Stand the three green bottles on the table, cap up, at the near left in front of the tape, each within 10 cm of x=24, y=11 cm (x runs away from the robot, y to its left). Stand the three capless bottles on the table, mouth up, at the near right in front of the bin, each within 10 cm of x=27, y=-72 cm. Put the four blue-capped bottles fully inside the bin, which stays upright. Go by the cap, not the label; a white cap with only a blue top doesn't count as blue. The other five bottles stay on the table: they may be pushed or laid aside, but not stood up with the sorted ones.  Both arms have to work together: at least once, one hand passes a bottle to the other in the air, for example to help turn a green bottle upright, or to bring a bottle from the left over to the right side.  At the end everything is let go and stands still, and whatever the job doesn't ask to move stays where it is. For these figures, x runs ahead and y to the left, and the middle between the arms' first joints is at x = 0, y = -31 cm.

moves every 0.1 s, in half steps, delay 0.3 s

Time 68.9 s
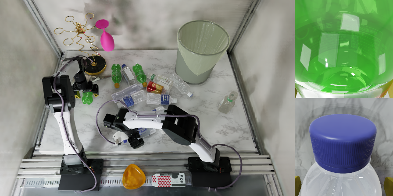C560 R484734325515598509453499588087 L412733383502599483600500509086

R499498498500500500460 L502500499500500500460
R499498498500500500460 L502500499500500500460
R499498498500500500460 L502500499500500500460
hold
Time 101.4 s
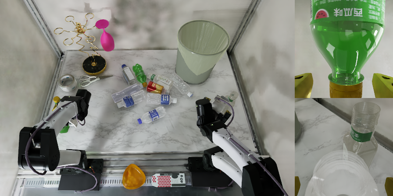C560 R589706356560543568576498435089 L383700338410543505495500400059

hold
hold
hold
hold
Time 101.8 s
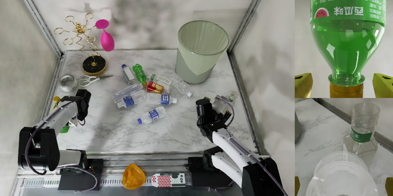C560 R589705356559543568576499435090 L383700338410543505495500400060

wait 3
R492498493 L512492499
R486494485 L524486499
R480492478 L536476497
R482490471 L547468501
R487488467496506498500 L558464500
R488484466498508497500 L569462497500494497500
R488482461498508497500 L575470508509486488500
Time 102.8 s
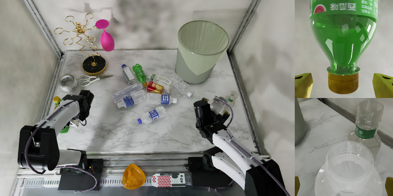C560 R586705355557543570578500437090 L386698338410543506494500400060

R488482459498508497500 L572476517515478480500
R487482457496510498500 L565488531523470474500
R485482456493510501500 L564500539525468470500
R478484459487512505500 L561510546525470470500
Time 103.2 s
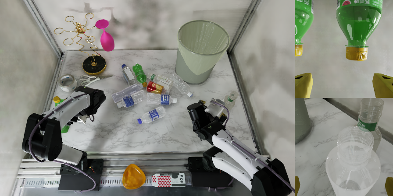C560 R582704351556544571578500438090 L396693341410543509491503400060

R473488463481512508500 L561516549525470467500
R469494471476514511500 L562520556527470466500
R466500473472514517500 L564522562530470464500
R464508480469512519500 L565526566533470464500
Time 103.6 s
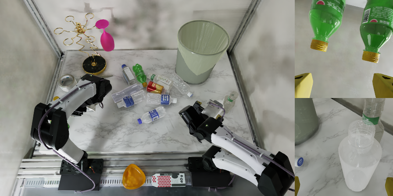C560 R574700347552547571578506438090 L406691350417555507507522403060

R459510484469512519500 L566528571534470463500
R455514487468510517500 L570532577538468460500
R451518490468510517500 L573532583540468461500
R450518491468510517500 L575534586542466459500
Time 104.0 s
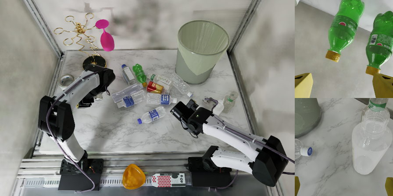C560 R566698347550559564575509434090 L413692360425566506523534409060

R450518491468510517500 L576534588542466459500
R450518491468508517500 L578532589544466458500
R451520490467508516500 L579532591544468458500
R453520489467508516500 L580532592544468455500
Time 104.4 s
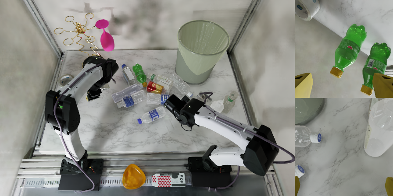C560 R557699349544571556570512430090 L421694370434575509540545420060

R453520489467510516500 L582530595544468455500
R453520489467510516500 L584530597544468455500
R453520489467512516500 L586528600544468455500
R453522486467512516500 L587528602545468454500
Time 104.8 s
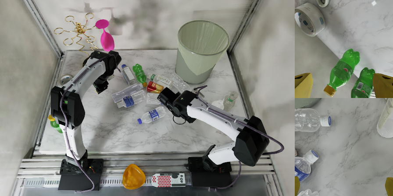C560 R547700352535580548567514427090 L429696381445582516558551436060

R456524486466512514500 L589526603545468454500
R456526486466512514500 L590526605545470454500
R456526486466514514500 L592524608546470451500
R456526486466514514500 L595524608546472451500
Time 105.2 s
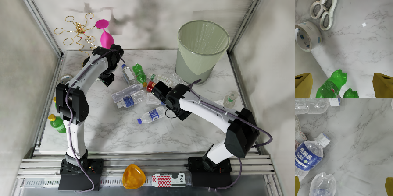C560 R537701354526588539563515424090 L436698392455586523574551455060

R458526485466514514500 L598522612546472451500
R458530485466514514500 L596524613545472450500
R458532482464514516500 L596526616543474448500
R458536482463514514500 L587534615540474448500
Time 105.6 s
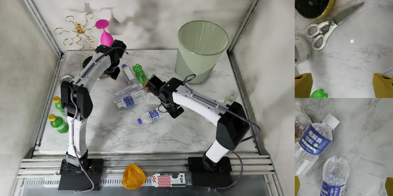C560 R528703355518593531559515421090 L443700402464587532585545473060

R458538482464514513500 L582536614540474448500
R474532480469512506500 L569528591532482457500
R480534478471512505500 L559530586529484459500
R484532480472510504500 L554526582528486461500
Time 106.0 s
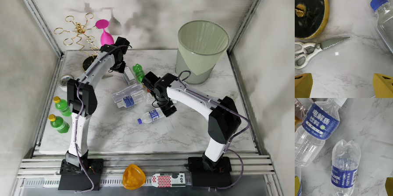C560 R518705357507598521553514417090 L452704415474587543595532493060

R484534482472510504500 L551528585527486463500
R489532483476510501500 L544526575522490467500
R492530483477508500500 L536524568522490470500
R495526487480508500500 L532520564521492471500
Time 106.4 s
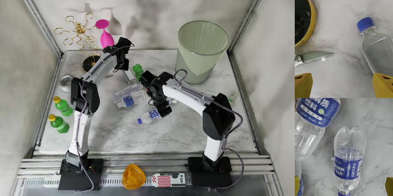C560 R513708356502599514550511414090 L456709422481586548598520503060

R493526488480508500500 L530518561520492474500
R494526489482508499500 L529524556517494476500
R494526489483508501500 L529530553514496476500
R495526491483506501500 L528528552513496477500
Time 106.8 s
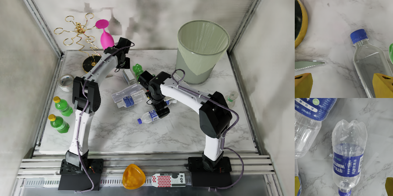C560 R511711356501600509548508413090 L458711427485585551599513508060

R495526491483506501500 L528526552514496479500
R498526491483506498500 L528520549514496479500
R499522493486506498500 L529512546515498480500
R501518492486506498500 L529504543516500482500
